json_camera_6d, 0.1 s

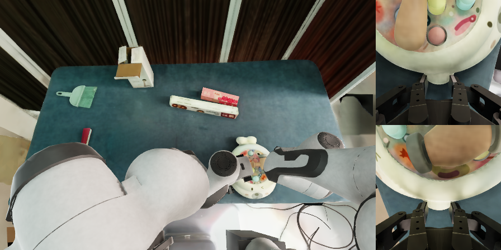R 382 206 825, -1 49 87, 23 -85 48, 33. L 157 217 824, 19 36 91, 23 89 -40, 33. Camera 871, -2 -40 -92
{"right": {"position": [0.382, 0.206, 0.825], "rotation": [-0.974, -0.202, 0.107, 0.228, -0.847, 0.481], "gripper": 0.033}, "left": {"position": [0.157, 0.217, 0.824], "rotation": [0.954, -0.287, -0.090, 0.230, 0.889, -0.397], "gripper": 0.033}}

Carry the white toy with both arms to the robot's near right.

{"right": {"position": [0.382, 0.206, 0.825], "rotation": [-0.974, -0.202, 0.107, 0.228, -0.847, 0.481], "gripper": 0.000}, "left": {"position": [0.157, 0.215, 0.825], "rotation": [0.957, -0.276, -0.093, 0.219, 0.893, -0.393], "gripper": 0.000}}
